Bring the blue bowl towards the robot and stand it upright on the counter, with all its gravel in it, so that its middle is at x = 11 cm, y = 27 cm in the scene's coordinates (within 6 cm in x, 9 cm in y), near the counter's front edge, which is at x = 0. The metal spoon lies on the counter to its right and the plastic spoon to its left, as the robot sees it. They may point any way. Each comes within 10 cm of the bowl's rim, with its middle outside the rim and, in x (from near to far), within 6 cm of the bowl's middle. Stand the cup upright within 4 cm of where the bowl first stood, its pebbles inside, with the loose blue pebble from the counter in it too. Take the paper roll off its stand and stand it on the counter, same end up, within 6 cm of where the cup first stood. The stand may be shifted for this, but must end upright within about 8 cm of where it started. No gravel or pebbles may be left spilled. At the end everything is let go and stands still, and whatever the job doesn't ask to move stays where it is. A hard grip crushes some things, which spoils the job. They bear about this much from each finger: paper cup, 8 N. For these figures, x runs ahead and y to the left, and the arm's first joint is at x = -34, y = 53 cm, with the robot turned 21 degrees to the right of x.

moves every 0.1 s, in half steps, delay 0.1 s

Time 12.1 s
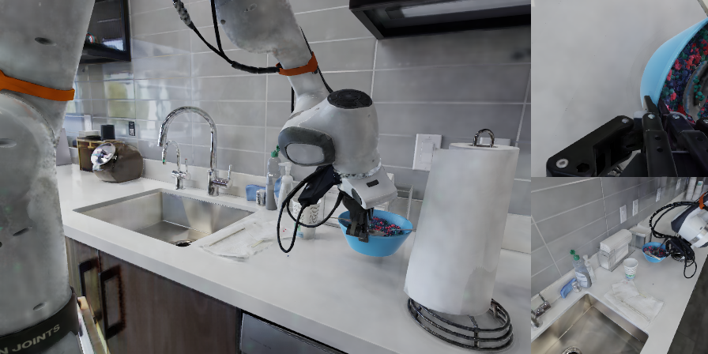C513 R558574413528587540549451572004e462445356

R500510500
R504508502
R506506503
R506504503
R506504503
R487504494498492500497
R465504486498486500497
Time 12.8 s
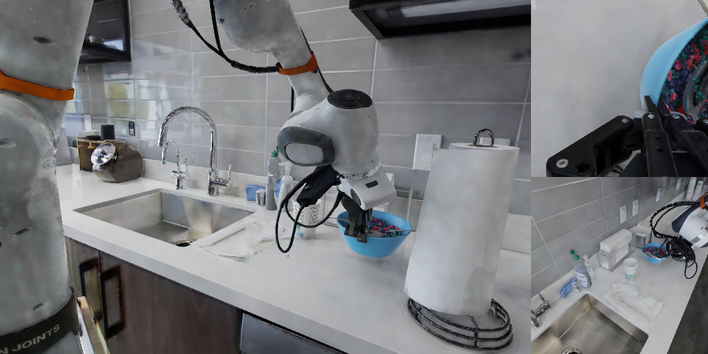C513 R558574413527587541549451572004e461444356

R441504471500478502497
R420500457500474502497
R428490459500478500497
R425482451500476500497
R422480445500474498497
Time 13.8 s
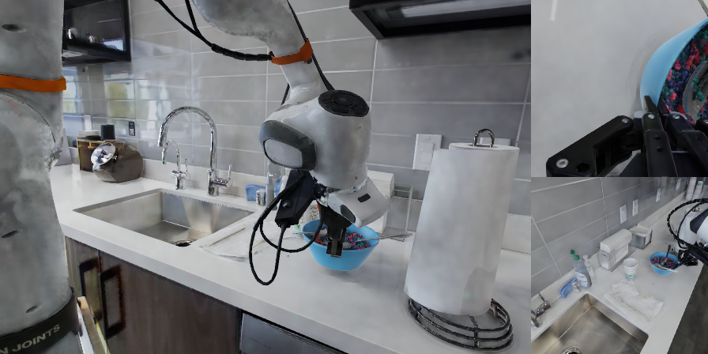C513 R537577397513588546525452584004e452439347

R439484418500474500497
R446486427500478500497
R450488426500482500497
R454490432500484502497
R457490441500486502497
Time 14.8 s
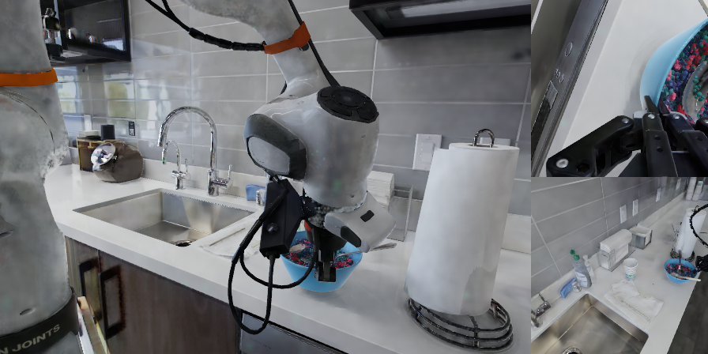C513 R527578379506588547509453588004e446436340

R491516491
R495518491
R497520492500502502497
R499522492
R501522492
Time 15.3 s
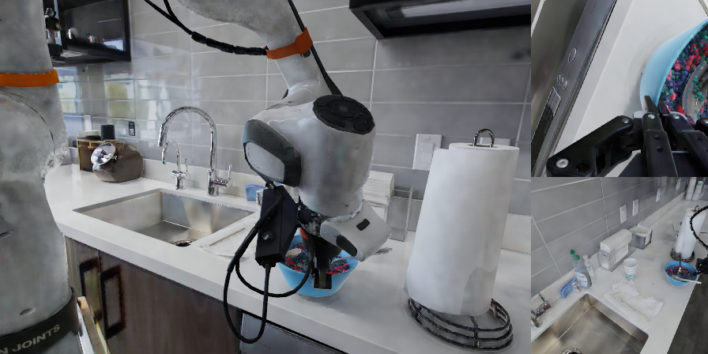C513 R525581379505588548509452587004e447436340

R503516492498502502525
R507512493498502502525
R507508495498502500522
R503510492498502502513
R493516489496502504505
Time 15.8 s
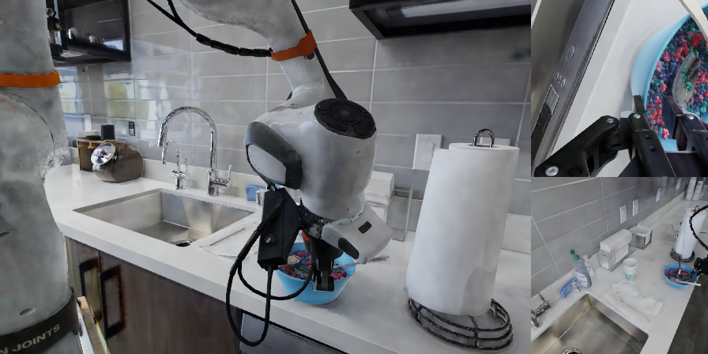C513 R527581379506587549508451587028e448436341

R489518489496502504500
R489518489496502504500
R489518491496502504500
R491516493
R495512495
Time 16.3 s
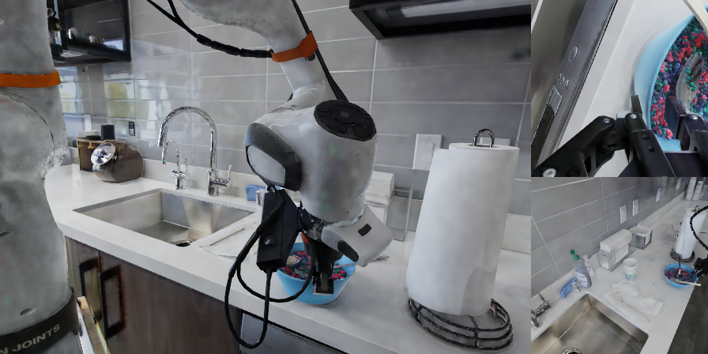C513 R525582378505588548510452587028e448436341

R498506498
hold
hold
hold
hold
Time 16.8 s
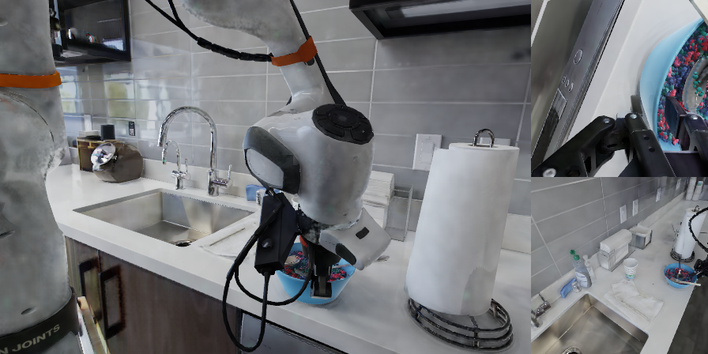C513 R525583378505588547510453588028e449437341

hold
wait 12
R500466484
R498436468
R494422485492502497500
R485420508485502494500
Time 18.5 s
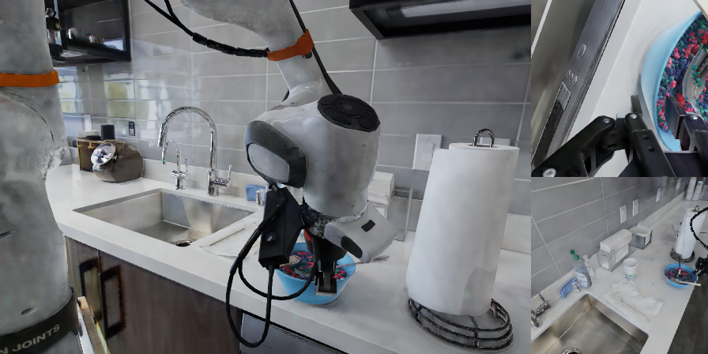C513 R527578375506590544510456589028e445436340

R477438546473502493500
R476456572463504490500
R478478568469504490500
R482486572467504490500
R488490569465504490500
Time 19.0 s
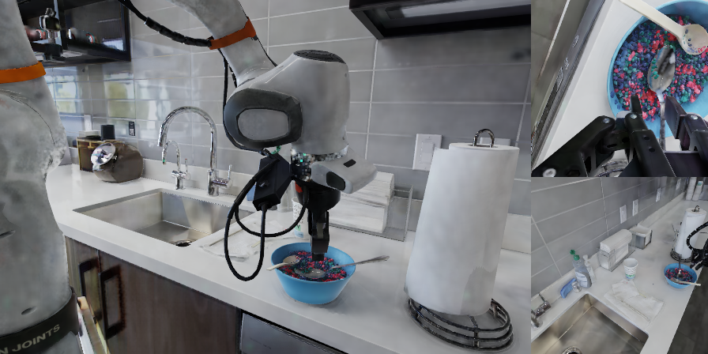C513 R526569385511595528509471595028e434433339

R494494552469506490500
R495494560469506490500
R498494566467506490500
R501496561470506495500
R498506570477506491509
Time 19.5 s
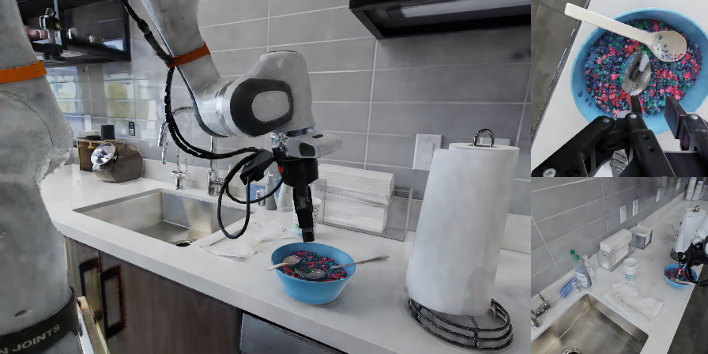C513 R523565399522598504510494599028e432434343

R497514578484506486509
R495522582488506482506
R490528589492506481510
R489530591492506479510
R489530595494508479507
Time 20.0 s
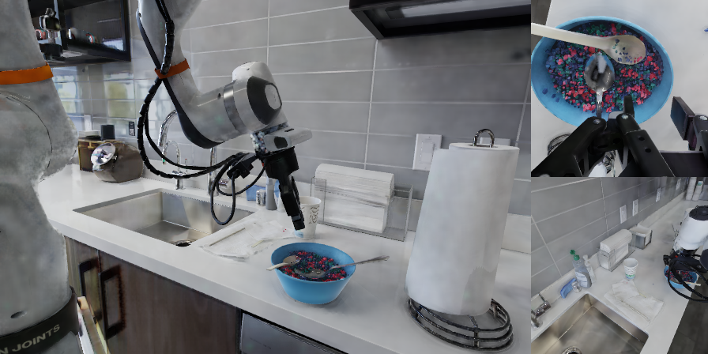C513 R520566413537593496512500599048e437435347

R495526578496506485500
R493526582496506485510
R492528588494506483510
R486530599494506479508
R486528585496504485500
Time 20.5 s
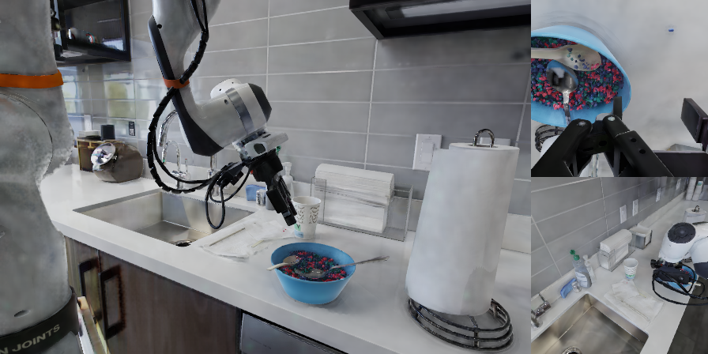C513 R519568427551586492515500599058e445438352

R484532589494504485510
R486532589494504483510
R484534599492504479508
R484534585494504485500
R482538586494504485510
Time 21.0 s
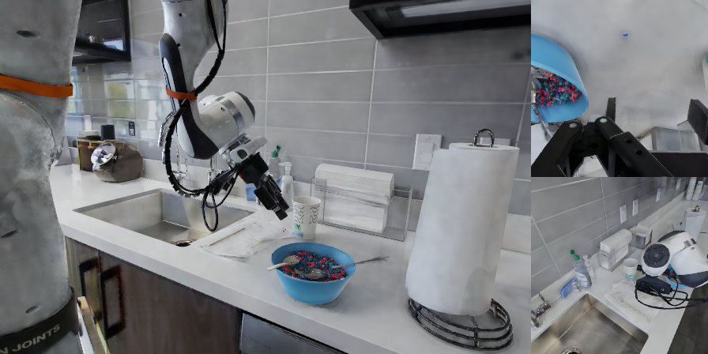C513 R515570442563577489517500599068e453443361

R484538587494506483510
R483540595492506479509
R485540579492506485500
R489546581492506483510
R495546582490506481510
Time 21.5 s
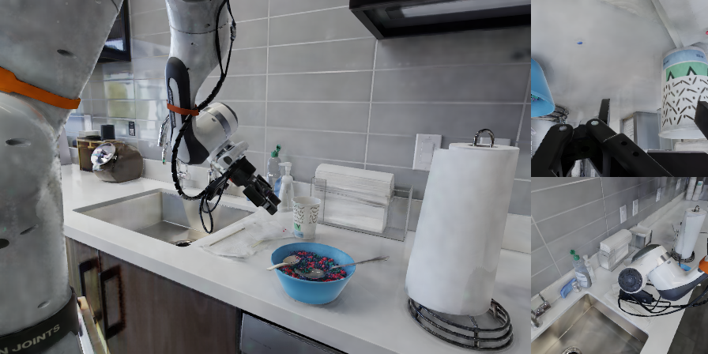C513 R512572457574566487519498598080e458452374

R497546582490506479508
R494546566490506485500
R513546542491506489500
R530544522491506489500
R541540509491506491500
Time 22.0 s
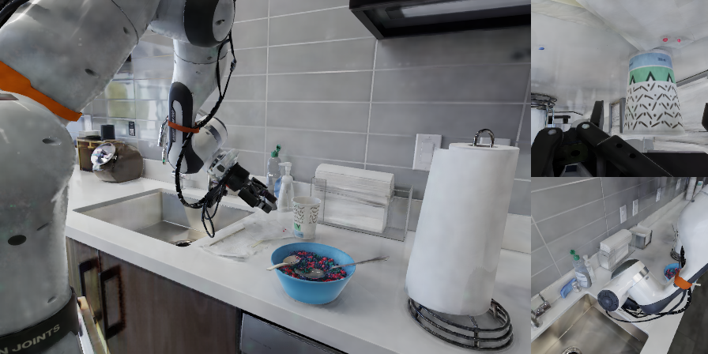C513 R513575468582555485520497598088e460462385

R536538504491506491500
R526534503491504493500
R518532502491504495500
R512532501490504497500
R512530501490504497500
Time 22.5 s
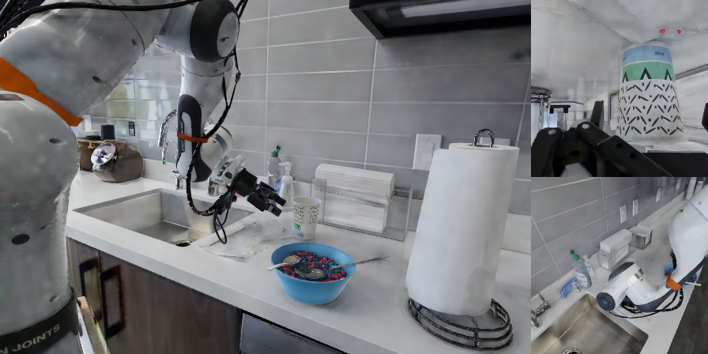C513 R519577469585550483522497598088e461466389

R514530500492502497500
R510532499492502497500
R504530496492502499500
R500530496492504501500
R496526496492502501500
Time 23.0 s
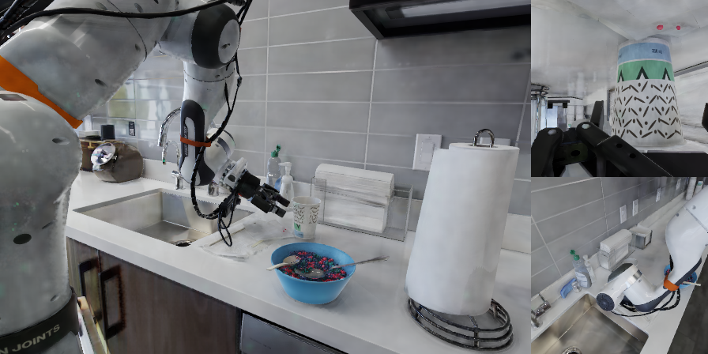C513 R522578470586547482522496597088e461469390

R495526495492502501500
R495526495492502503500
R495526493492502503500
R495524495494502503500
R496518496494502503500
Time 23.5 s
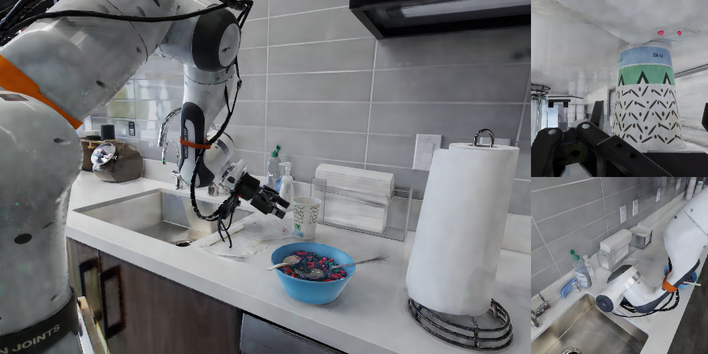C513 R522580470586547481523498597088e462470391

R498508498
hold
hold
R498496498
R496498496
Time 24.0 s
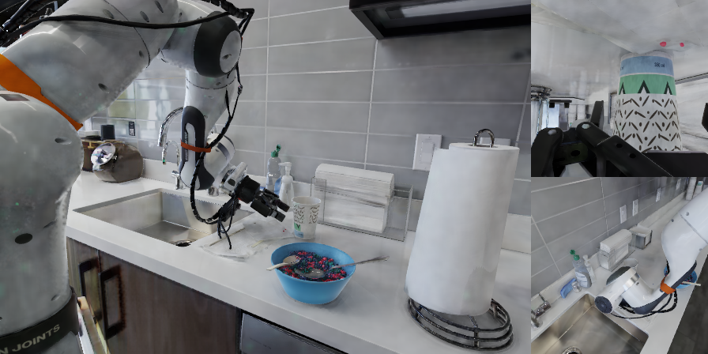C513 R522581470586547480523500597088e462472392

R496498496
R498498498
hold
R500496498
R500496498
R500496498
R500496498
R500496498
R500496498
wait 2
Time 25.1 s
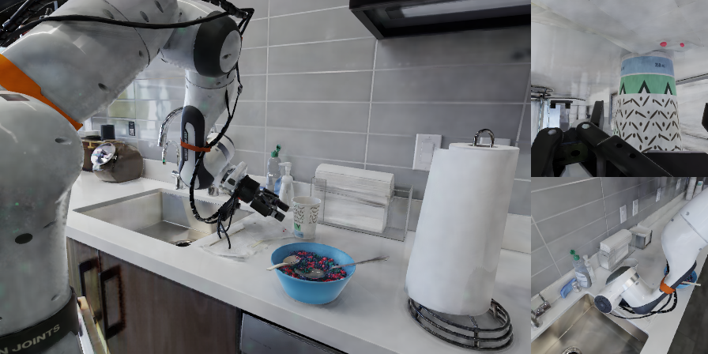C513 R522581470586547479523500597088e462471392

hold
hold
hold
hold
hold
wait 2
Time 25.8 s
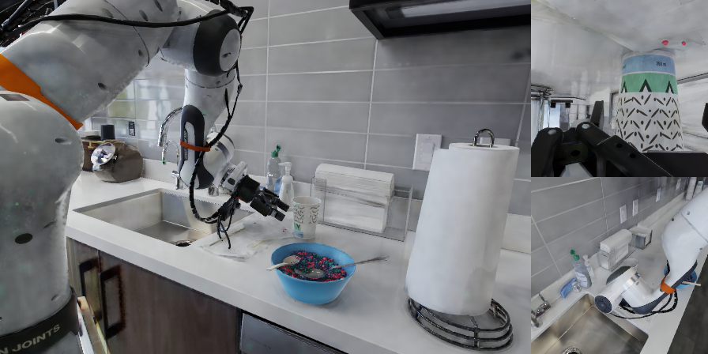C513 R522581469586547479523500597088e462471392

hold
R522504503
R542506503
R554508504
R560508507
R555510508
R551510510
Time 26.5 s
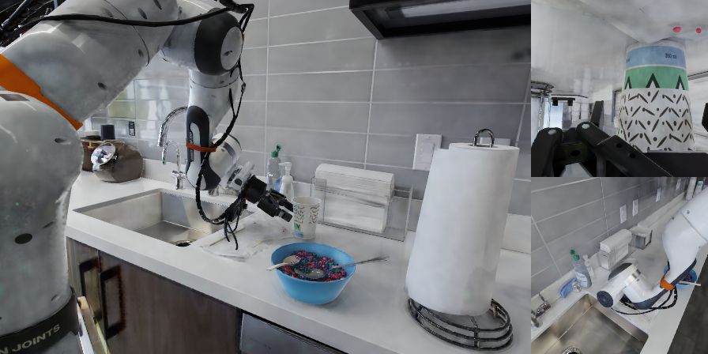C513 R529580467586546477525501597088e463471391

R547510510
R545510509
R545510509
R545510509
R535510510
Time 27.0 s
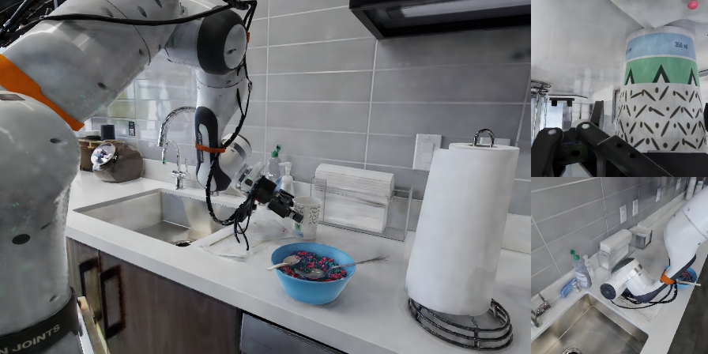C513 R536580465585547477525501597088e465471390

R525510513
R516510516502494500493
R512510518502494500493
R510510517502496500495
R511512513
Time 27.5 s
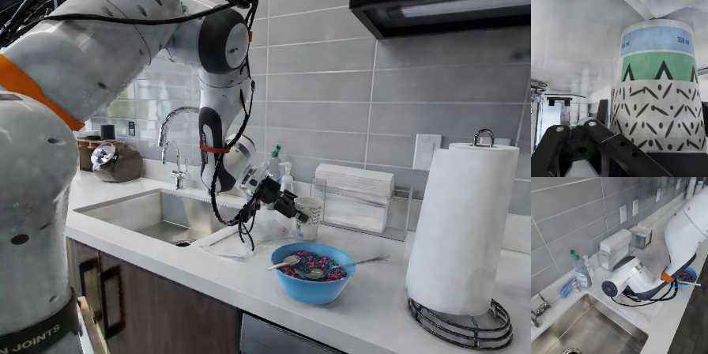C513 R538580466586546478524500597081e466472390

R509512511
R505512509
R501510506
R498506504
R496502504
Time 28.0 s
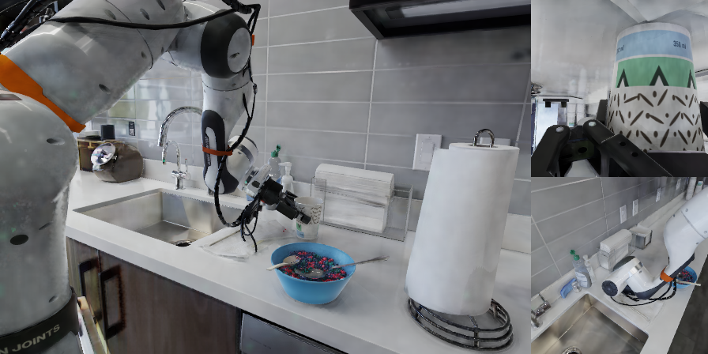C513 R539582467586547479524500597081e467473390

hold
R498484500
R500472496
R501456494
R499444492
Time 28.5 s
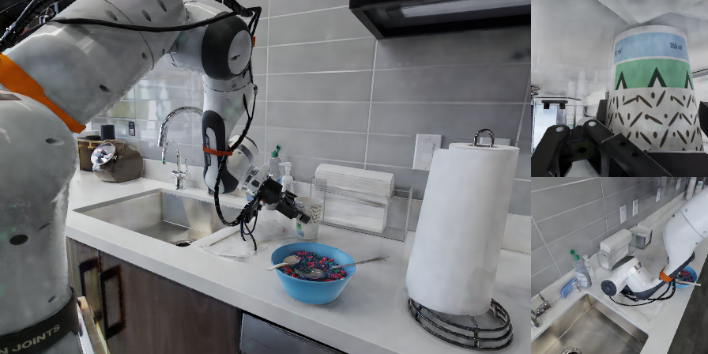C513 R539581468586547480523500597081e467473390

R497428490
R493418487
R490436481
R489456477
R487474472
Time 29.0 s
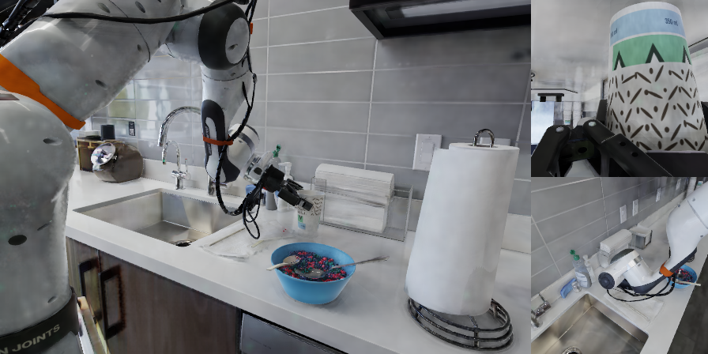C513 R541571470586547481522499598081e466469388

R487486472
R487488472
R490486479
R494484485
R497488490
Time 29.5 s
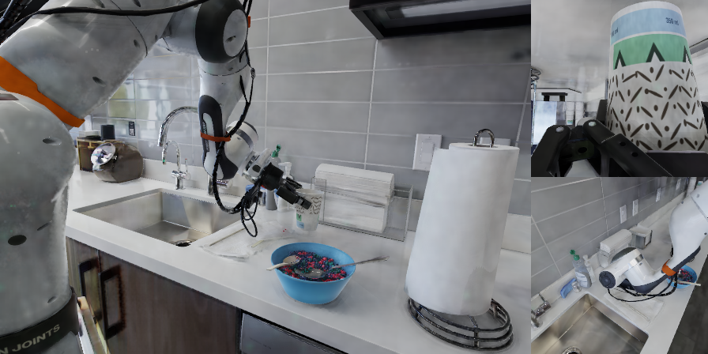C513 R539570468586548480523500597081e465467387

R501494494
hold
R504504500
R504504502
R502504504
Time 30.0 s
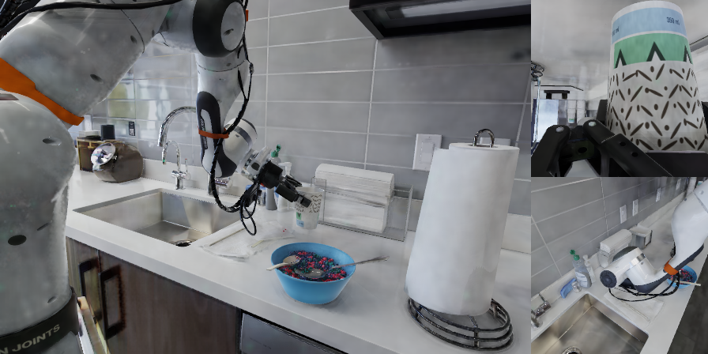C513 R539569466586547479524500597081e464465386

R501502506
R499502506
R499502506
R499502506
R499502506
R501502506
R501502506
R502502504
R502504504
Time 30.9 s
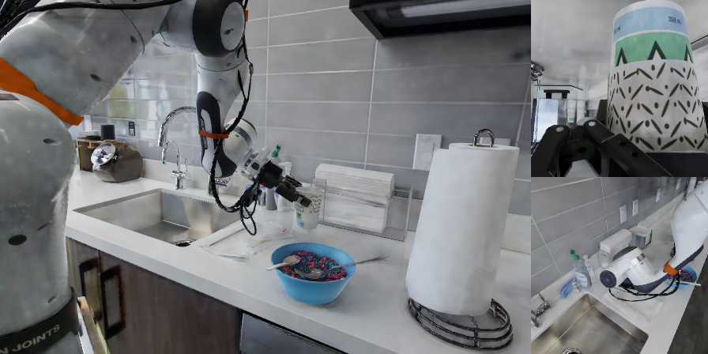C513 R539569467586547479523500597081e464466386

R502504502
R502504502
hold
hold
hold
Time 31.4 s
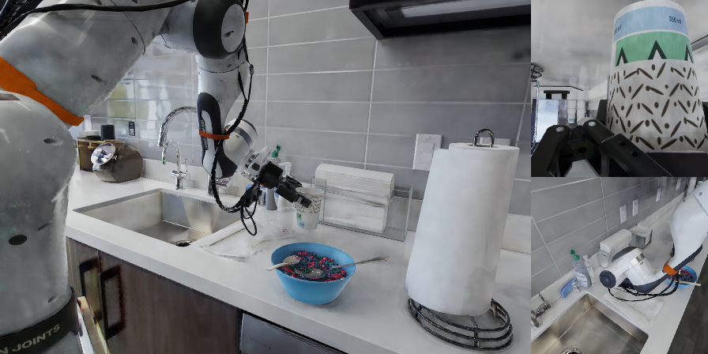C513 R539569467586547479524500597081e464466386

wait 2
R512500487
R523500474
R541500456500502500500
R555500442500502502500
R562500433502502502500
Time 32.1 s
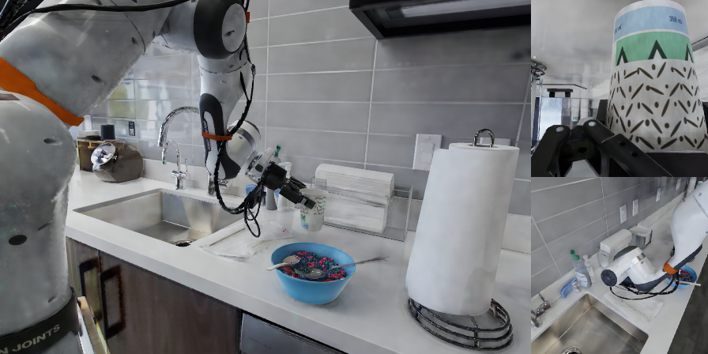C513 R544570463586546476527501596081e465466386

R567498425
R547494443
R545490443502496500500
R543488441
R532488451
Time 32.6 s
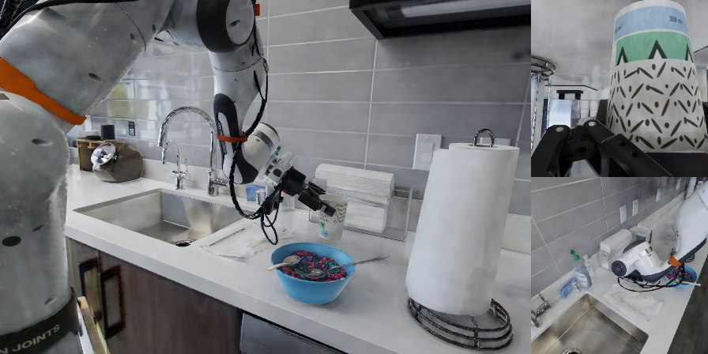C513 R555571453584547473530501595081e468465382

R539490444502496502500
R545490439
R536490450
R541492444502496500500
R545492439
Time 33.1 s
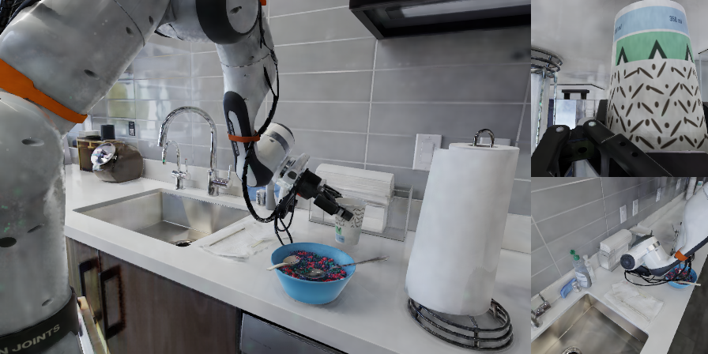C513 R565570443584547471532500595081e471464378

R532492451
R539494444502496502500
R541494442
R532494453
R525508459
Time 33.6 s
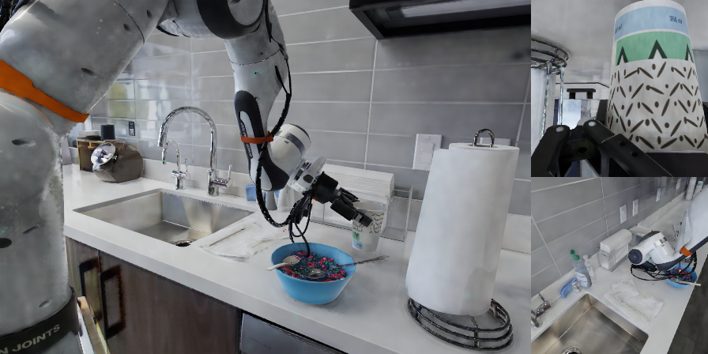C513 R575571434583547470534500594081e473463375

R516520468500494502500
R507520477
R502528486
R497534494502494502500
R496536498502494502500
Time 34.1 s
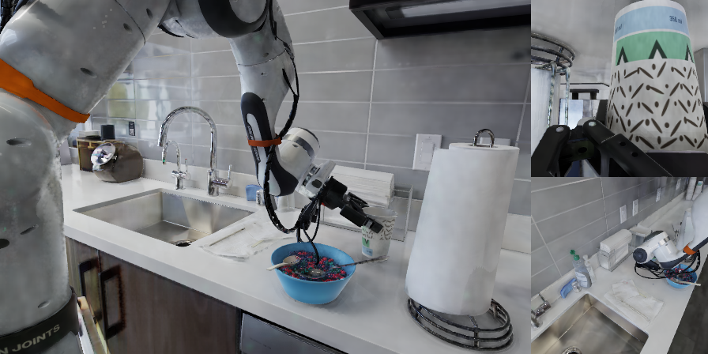C513 R577573430583546470534500594081e475464374

R498534500502494502500
R500530500502494502500
R502526502502494500500
R502526502502494500500
R502530504502494500500
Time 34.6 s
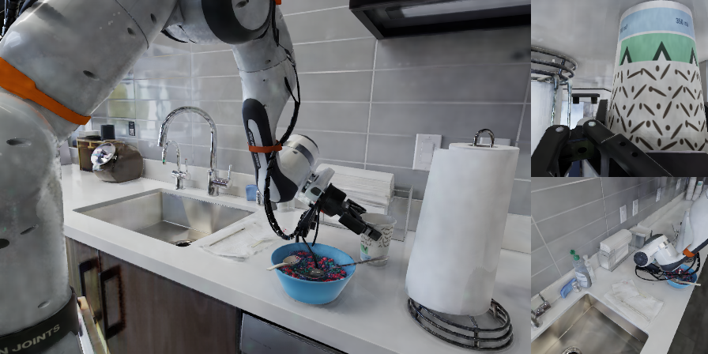C513 R577577429583547470534500594081e476465375

R502526504502494502500
R501520506502494502507
R501514506502494502507
R501512506502494502505
R501512506502494502500
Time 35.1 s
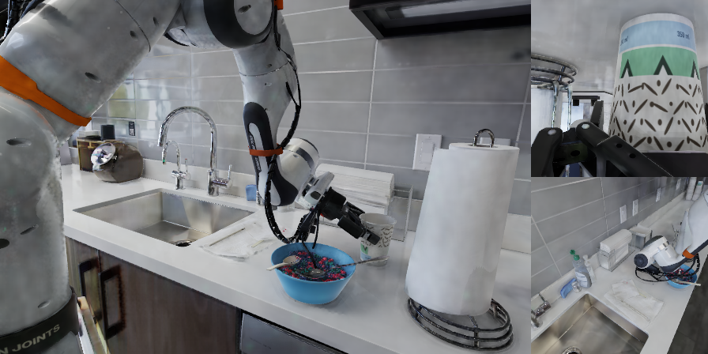C513 R577580429583547470534500594088e477467375

R502510504
R502508500
R500504498
hold
hold
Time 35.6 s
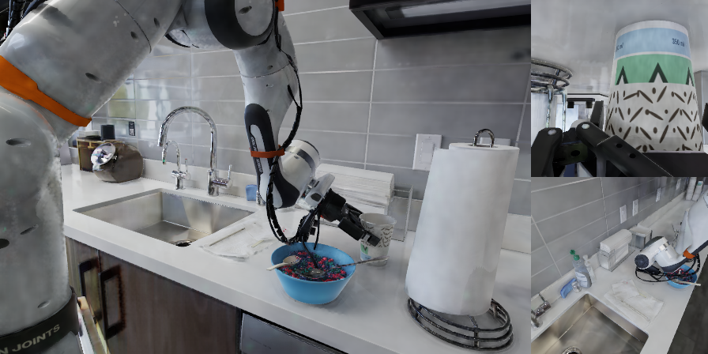C513 R577581430584547472532500595088e477467375

hold
hold
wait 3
R473500505
R448502510
R424498515
